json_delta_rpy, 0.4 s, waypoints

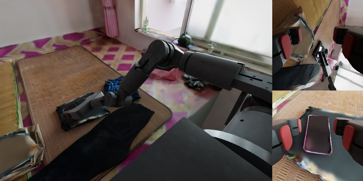R 835 -88 60, 77 26 -59, 32 -95 0, 106. L 741 483 242, 64 -58 -50, 37 -34 87, 106. Base. Head -40 40. Camera 120 -37 705, 59 -49 -64, -64 -77 0

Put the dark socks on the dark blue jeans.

{"right": {"position": {"x": -15.1, "y": -29.3, "z": 66.5}, "rotation": {"roll": 0.3, "pitch": 0.3, "yaw": -1.3}}, "left": {"position": {"x": -0.1, "y": 0.1, "z": -0.1}}}
